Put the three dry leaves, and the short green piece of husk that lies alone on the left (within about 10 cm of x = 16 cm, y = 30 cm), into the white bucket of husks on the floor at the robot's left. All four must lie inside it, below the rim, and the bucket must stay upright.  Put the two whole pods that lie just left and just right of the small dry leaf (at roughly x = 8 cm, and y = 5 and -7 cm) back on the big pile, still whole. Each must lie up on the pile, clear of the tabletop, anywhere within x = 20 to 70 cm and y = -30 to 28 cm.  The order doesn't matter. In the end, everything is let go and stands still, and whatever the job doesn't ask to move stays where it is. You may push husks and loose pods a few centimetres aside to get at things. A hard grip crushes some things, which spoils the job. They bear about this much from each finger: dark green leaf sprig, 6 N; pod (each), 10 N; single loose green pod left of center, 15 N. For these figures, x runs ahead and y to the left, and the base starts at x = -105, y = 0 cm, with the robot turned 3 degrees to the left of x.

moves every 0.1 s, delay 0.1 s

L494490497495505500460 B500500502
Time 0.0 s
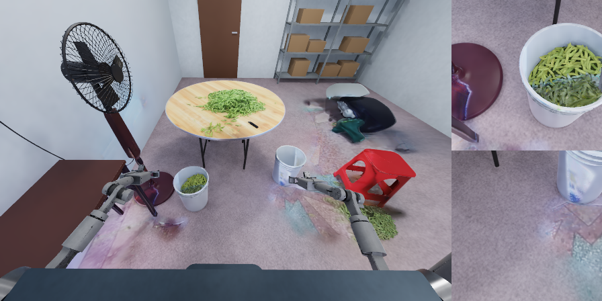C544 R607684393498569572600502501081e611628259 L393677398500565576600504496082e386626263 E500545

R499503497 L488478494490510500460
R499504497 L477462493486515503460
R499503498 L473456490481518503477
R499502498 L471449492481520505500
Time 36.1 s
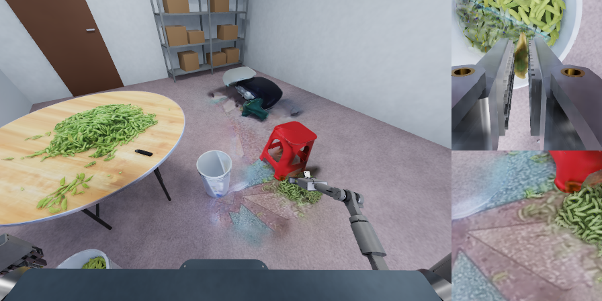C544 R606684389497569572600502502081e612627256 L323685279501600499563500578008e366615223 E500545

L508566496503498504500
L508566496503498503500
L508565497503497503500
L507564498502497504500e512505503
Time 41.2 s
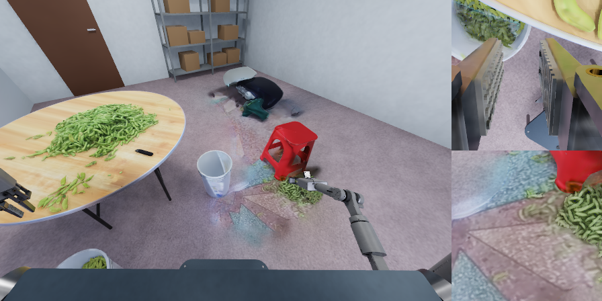C544 R606684389497569572600502502081e612627256 L327630312508599489577501564020e329589261 E500545

L513500564503508502500
L513500565503508502500
L513500564503508502500
L513500565503508501500
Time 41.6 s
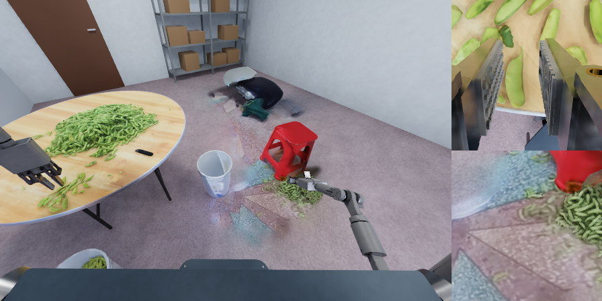C544 R606684389497569572600502502081e612627256 L333631343504600493585500553020e333584285 E500545

L513500564502508501500
L514500564503508502500
L514499564503508502500
L514499563503507501500
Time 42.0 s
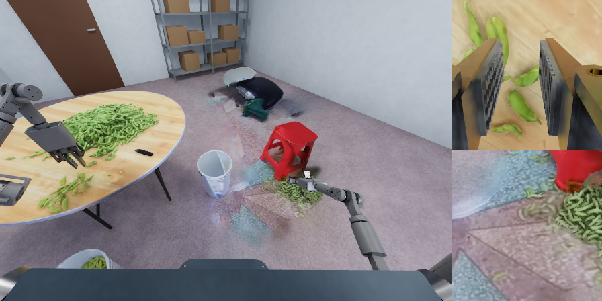C543 R606684389497569572600502502081e612627256 L336631366501600497590501544020e341579303 E500545

L512506550502505501500
L509513537501504501500
L505518519
L502521506
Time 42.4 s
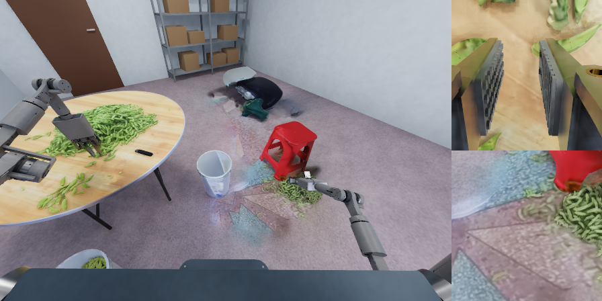C543 R606684389497569572600502502081e612627256 L340635385500600499593501538020e350573316 E500545

L501517501
L500511498
L500505499
L500502499
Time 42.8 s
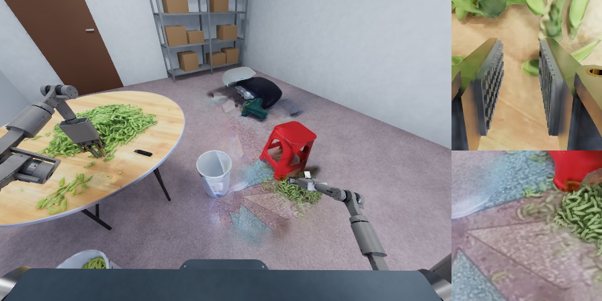C543 R606684389497569572600502502081e612627256 L340640386500600499593501538020e352574317 E500545

hold
hold
L497502492500500500487
L494504485500500500487
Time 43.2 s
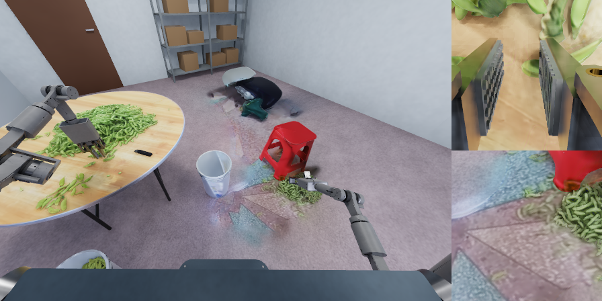C543 R606684389497569572600502502081e612627256 L340640385499600499593501537019e352575316 E500545

L494510487500501500490
L496514492500501500505
L499511496500501500506
L500507499500501500505
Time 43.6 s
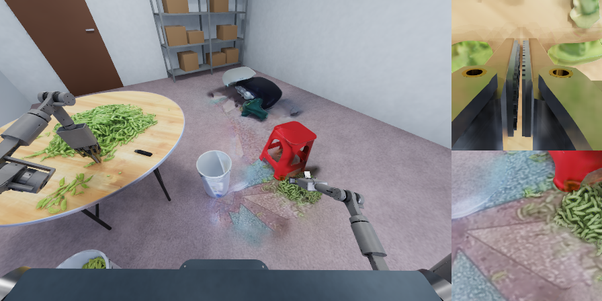C543 R606684389497569572600502502081e612627256 L338644381499600499593501536002e349578312 E500545

L505504500500501500505
L509502500500501500505
L511501501500501500505
L510500501500501500505
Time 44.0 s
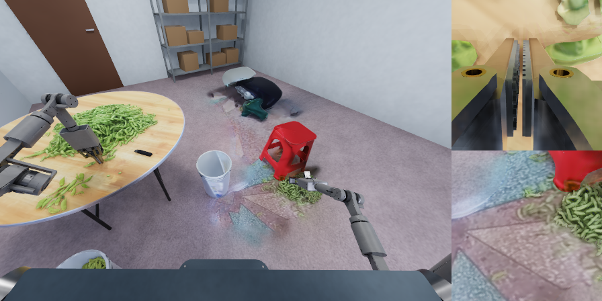C543 R606684389497569572600502502081e612627256 L341646381499600500594501535002e350580311 E500545

L509500501500501500524
L509501502500501500524
L509501502500501500518
L508500502500501500505
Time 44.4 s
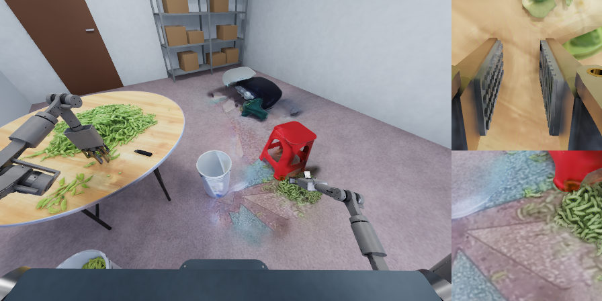C543 R606684389497569572600502502081e612627256 L345646382499600500594501534024e351580312 E500545

L505500504
L502500506
L498500507
L495500508
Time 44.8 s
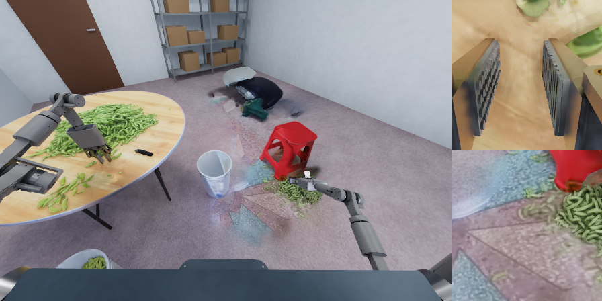C543 R606684389497569572600502502081e612627256 L346646383499600499594501533024e353580313 E500545

L497500505
L500500502
hold
hold
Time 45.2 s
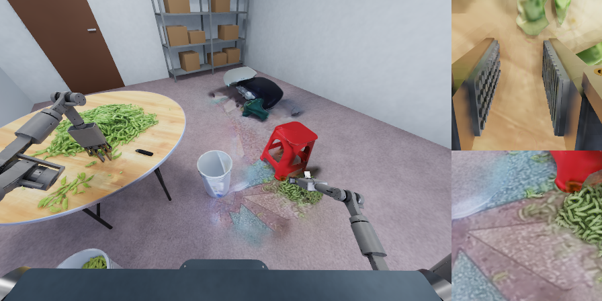C543 R606684389497569572600502502081e612627256 L346646386500600500594500533024e354578315 E500545

L502501503
L503501505
L502500506
L500500507
L500500507
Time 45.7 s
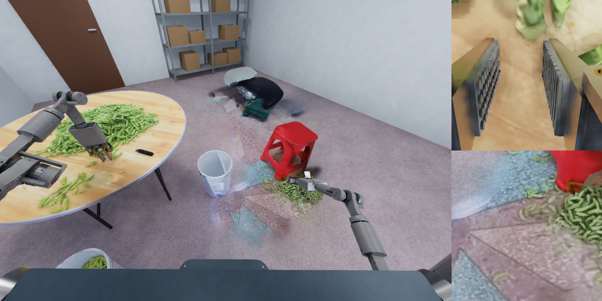C543 R606684389497569572600502502081e612627256 L346646387500600499595501533024e355577317 E500545

L500500507
L499500507
L499500507
L500500505
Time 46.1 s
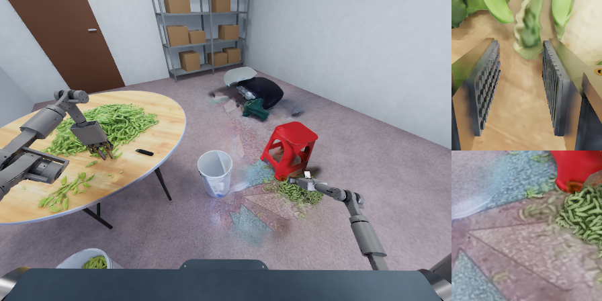C543 R606684389497569572600502502081e612627256 L345646390500600499594501533024e356576319 E500545

L501500503
hold
hold
hold
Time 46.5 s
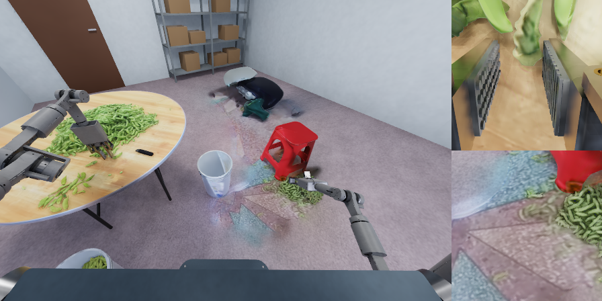C543 R606684389497569572600502502081e612627256 L345646390500600499594501533024e357575320 E500545

hold
L502501502
L503501503
L503501502500501500488
L502500501500501500488
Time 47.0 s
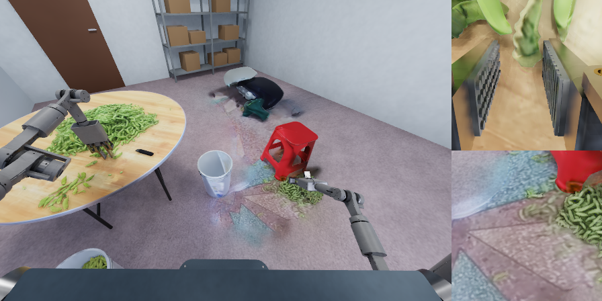C543 R606684389497569572600502502081e612627256 L345646391499600499595501532022e357575320 E500545

L501500501500500500491
hold
hold
hold
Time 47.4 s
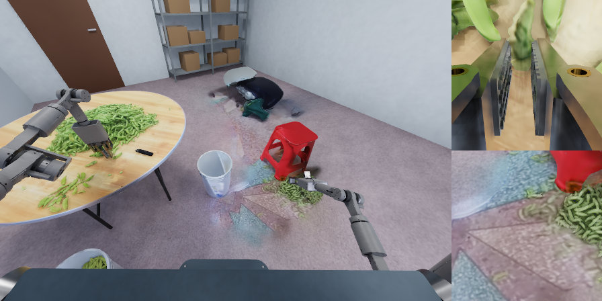C543 R606684389497569572600502502081e612627256 L346645391499600500595501532011e358574321 E500545

L500493501
L500486501
L501479501
L500474501
L500475502
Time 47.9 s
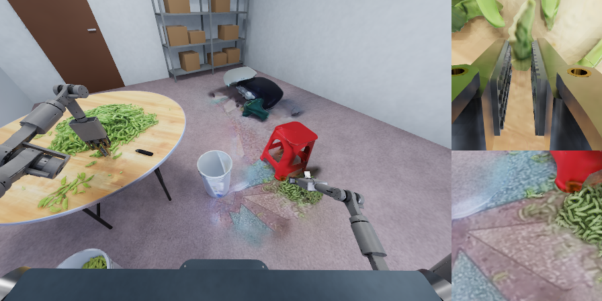C543 R606684389497569572600502502081e612627256 L346638390499600499595501532011e357572321 E500545

L500478502
L501488502
L500496501
hold
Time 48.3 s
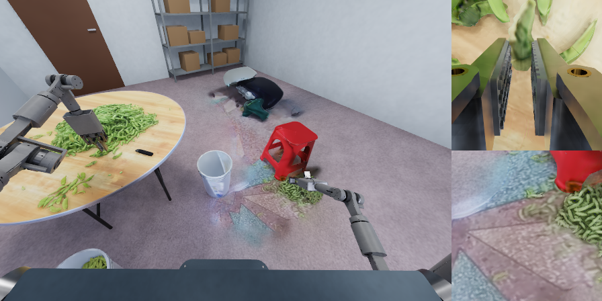C543 R606684389497569572600502502081e612627256 L346632391499600499595501532011e356570322 E500545

L501500501
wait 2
L498494490500498500500
L496487481499497499500
L489492462498495499500
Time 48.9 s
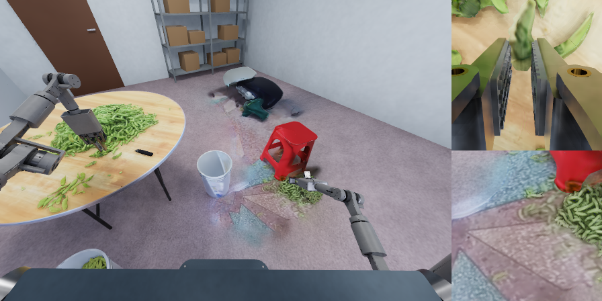C543 R606684389497569572600502502081e612627255 L346630387500600498594501534011e353572318 E500545

L486497446498493499500
L483502437497492499500
L483502436497492499500
L483502435497492499500
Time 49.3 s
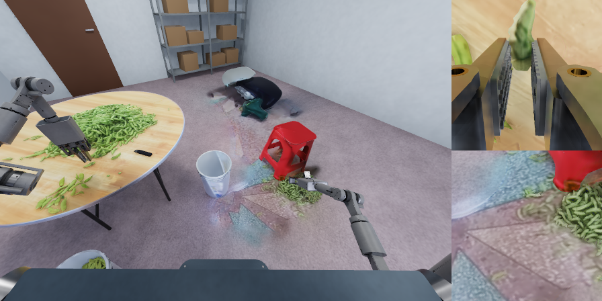C543 R606684389497569572600502502081e612627256 L340629362502600495589500545011e342580302 E500545

L483502435498492499500
L483502435498492499500
L483502434497491499500
L484501434497491498500e489515451
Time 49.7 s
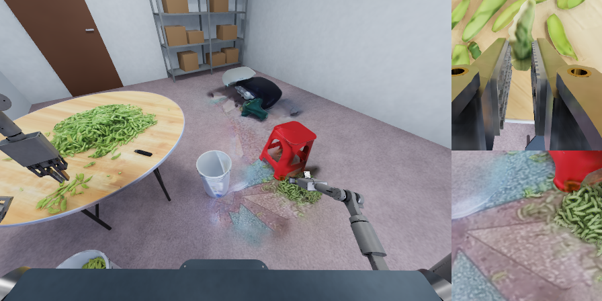C544 R606684389497569572600502502081e612627256 L335629339504600492584500554011e334586284 E500545

L484501435497492498500e492514451
L485503435497492498500
L485503434498491498500
L486511435498491498500
